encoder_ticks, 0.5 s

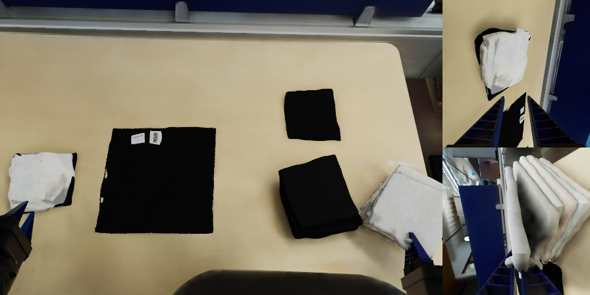R joints 34 -17 -14 -97 27 -28 51, 280 -421 106, 97 -12 -22, -22 3 -97, 10. L joints 33 43 8 -103 63 4 15, 313 490 98, 85 15 -50, 49 9 87, 37. Camera 137 14 889, 41 2 -91, 4 -100 0
2435,1858,1883,950,2359,1731,2630,10,2428,2543,2138,878,2768,2099,2219,37

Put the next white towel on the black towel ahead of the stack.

2428,1766,1866,929,2289,1672,2644,0,2428,2543,2138,878,2768,2099,2219,38
